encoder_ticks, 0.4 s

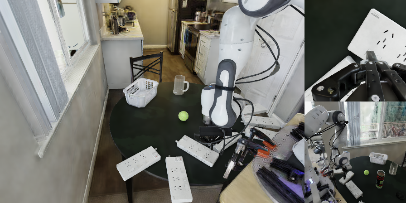R joints 7 55 -1 -136 -5 178 60, 332 35 60, -22 -4 -97, 72 67 -20, 0. Camera 56 644 738, 66 -51 -55, -60 -80 1
2126,2674,2038,495,1990,4077,2732,0

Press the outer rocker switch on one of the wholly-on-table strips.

2137,2690,2035,518,1991,4074,2735,0
